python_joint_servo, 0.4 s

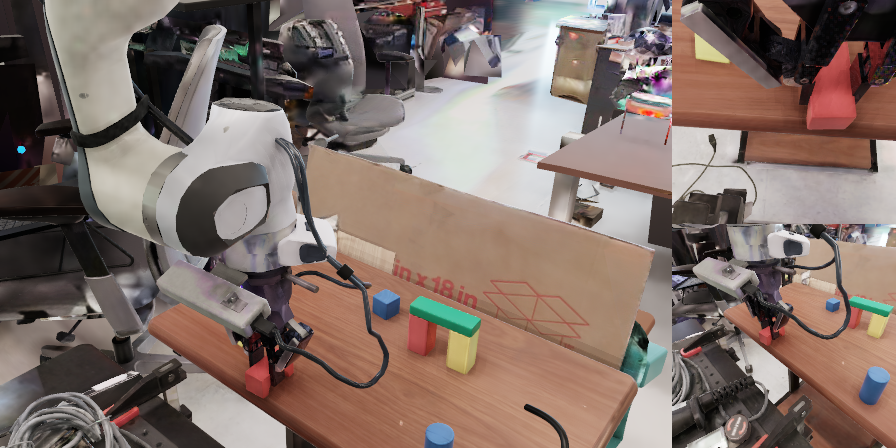R joints 13 24 -3 -145 2 170 3, 441 77 24, 0 0 -100, 10 -99 0, 30. Camera 52 -398 546, 66 60 -46, 67 -74 0
arm.servo_j([0.221, 0.418, -0.046, -2.529, 0.035, 2.962, 0.049])
arm.gripper.move(0.030)

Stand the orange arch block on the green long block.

arm.servo_j([0.249, 0.304, -0.073, -2.552, 0.028, 2.874, 0.090])
arm.gripper.move(0.000)
